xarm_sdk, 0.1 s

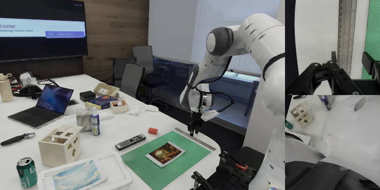R 504 -356 38, 0 0 -100, 4 100 0, 48. Camera -35 570 662, 71 -62 -34, -65 -76 2
arm.set_servo_cartesian([504.4, -356.1, 38.0, -179.8, -0.1, 177.6])
arm.set_gripper_position(467)

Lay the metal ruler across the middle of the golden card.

arm.set_servo_cartesian([503.1, -357.1, 36.3, -180.0, -0.1, 177.2])
arm.set_gripper_position(472)
